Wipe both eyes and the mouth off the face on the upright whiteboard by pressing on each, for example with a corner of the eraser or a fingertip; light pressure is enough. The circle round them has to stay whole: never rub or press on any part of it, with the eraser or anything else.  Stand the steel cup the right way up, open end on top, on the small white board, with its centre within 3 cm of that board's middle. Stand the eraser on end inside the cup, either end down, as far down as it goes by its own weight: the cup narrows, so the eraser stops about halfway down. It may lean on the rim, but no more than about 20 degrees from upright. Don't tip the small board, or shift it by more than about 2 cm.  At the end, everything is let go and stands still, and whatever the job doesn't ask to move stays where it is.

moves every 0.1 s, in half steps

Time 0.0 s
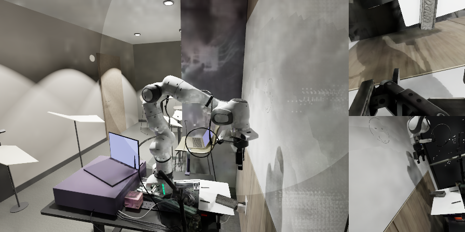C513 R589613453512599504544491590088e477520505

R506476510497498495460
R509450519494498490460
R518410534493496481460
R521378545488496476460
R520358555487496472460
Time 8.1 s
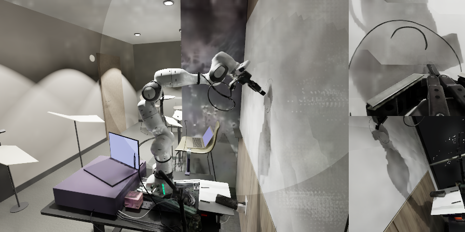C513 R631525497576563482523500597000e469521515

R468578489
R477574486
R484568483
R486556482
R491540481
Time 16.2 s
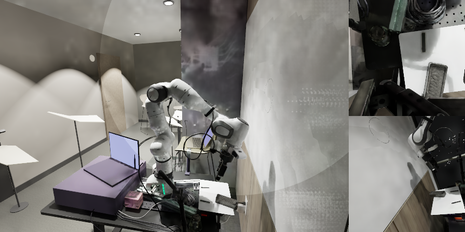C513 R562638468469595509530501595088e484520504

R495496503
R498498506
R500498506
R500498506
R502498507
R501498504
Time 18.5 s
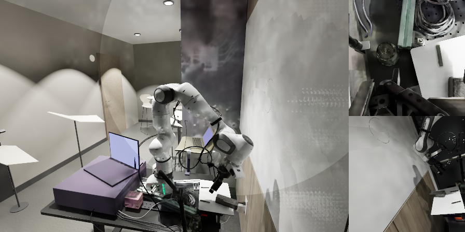C513 R552651458458588522542497591088e498522496

R477582430510518523500
R477582430512518524500
R475580431512518524500
R476578434512516524500
R477572438510514523500
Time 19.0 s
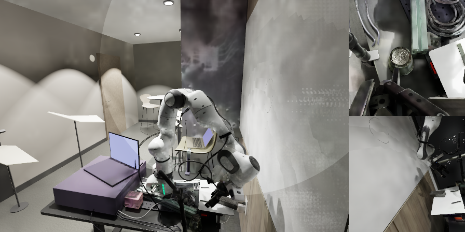C513 R546663448451580533552497585088e513528487

R482566445509512521500
R486556453506510518500
R490546460505508514500
R493538465505508512500
R494530469504506509500
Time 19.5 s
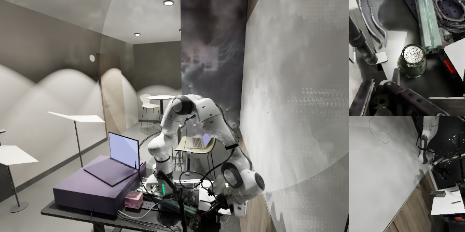C513 R543671442446575539557498582088e523535480

R493528473504506509500
R490526475502506509500
R490526477502506509500
R490526477502504507500
R491526479502504507500
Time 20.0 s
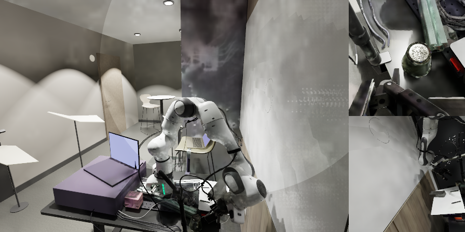C513 R542673440445572542560499580088e526538477

R494522482502504507500
R496518484
R497514487
R497512489
R497512489
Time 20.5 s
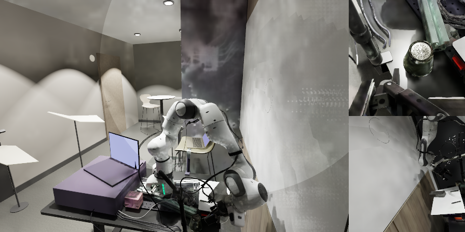C513 R541674439445571543560499580088e527540476

R496512491
R496510493
R499506498
hold
hold
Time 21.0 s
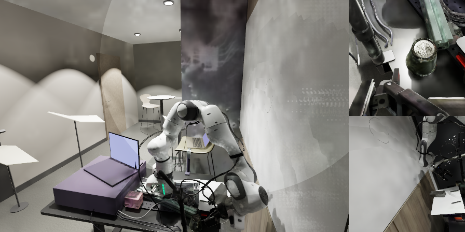C513 R541676437444570544561500579088e529542474

R500496500
R499496502
R499496502
R499496502
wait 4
R482516514
R467536524
R449556536
R441572542
R452560533
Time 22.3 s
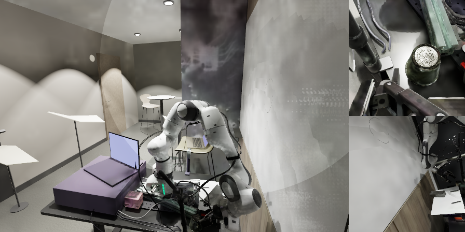C513 R535682442443569544561499579088e529542474

R457558528
R460558525
R465556524
R465554524
R477542515
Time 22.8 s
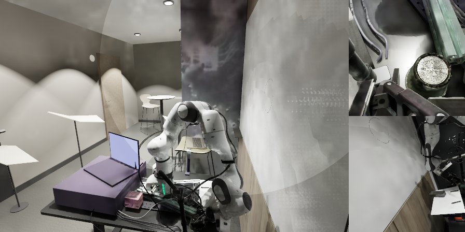C513 R528689447443569544561500579088e530543474

R487530509
R495520503
R498516499
R498516499
R498516499
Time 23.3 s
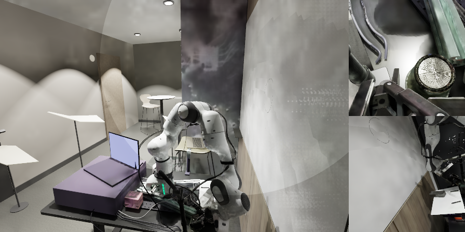C513 R528691447443570544561500579088e530543474

R498514501499500498460
R498510501499500498460
R498508501499498498460
R499504502500498500460
R501500502500500500460
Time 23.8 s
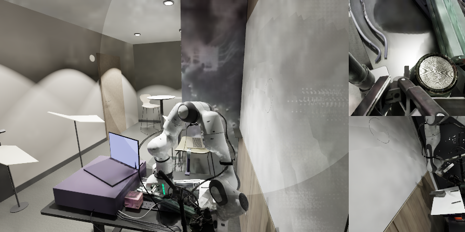C513 R527693447444571543561499579062e530543473

R502500501500500500460
R502500501500500500460
R502500501500500500460
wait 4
R514474495495502497490
R526448488491506494490
R543406478485510488490
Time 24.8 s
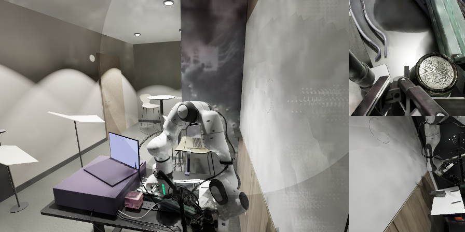C513 R529691447446572542561500579062e528541474

R557368472479514484490
R563342475474518481490
R562328484471522478490
R555358513467524477490
R545392539464524474490
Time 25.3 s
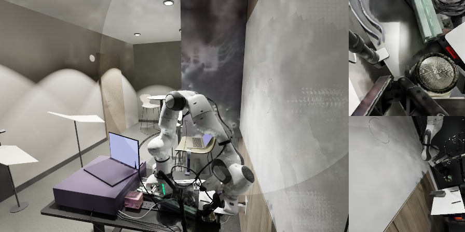C513 R544669441462586535570502571062e513529484

R535436563461524475490
R529468576459524475490
R524484581457524474490
R523490583457524474490
R522490580455524474490
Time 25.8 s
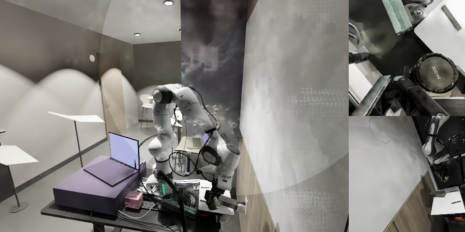C513 R552665452481597515581507558062e495521496

R522488579455524475490
R520488578455524475490
R520488578455524475490
R518490573453524475490
R515492568452524477490
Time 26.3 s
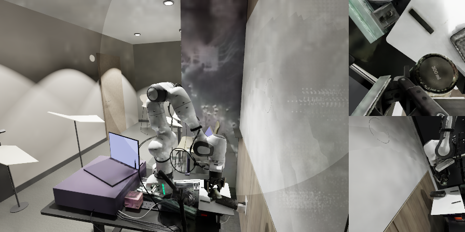C513 R558666466495599487590510543062e484520506

R511494561452524479490
R510496556451526481490
R511496553451526481490
R516496550451526481490
R515496545449526482490
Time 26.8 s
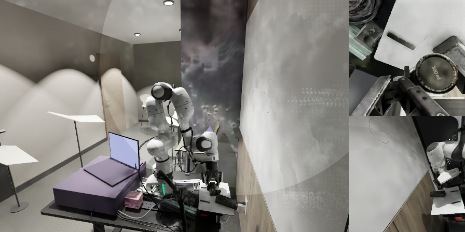C513 R560668481502591459596510526062e485520515

R516496542448526484490
R523498544448526486490
R531500546452524487490
R533502538465518491490
R535508540471516492490
